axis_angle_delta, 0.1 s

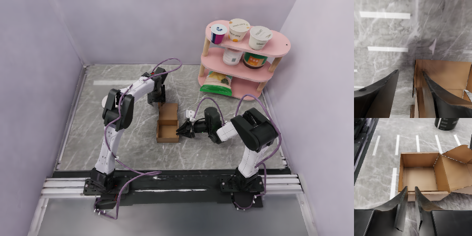R 247 -19 76, 3 98 -20, 100 -3 2, 16. L 456 94 25, 33 0 -94, 4 -100 1, 46. Camera -187 17 949, 51 -3 -86, -2 -100 3

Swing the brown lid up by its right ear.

right position: -0.1 0.0 -0.3; rotation: -0.52 0.83 -0.18 1.6; gripper: 1.6
left position: -0.2 -0.8 1.2; rotation: -0.63 -0.58 -0.52 2.3
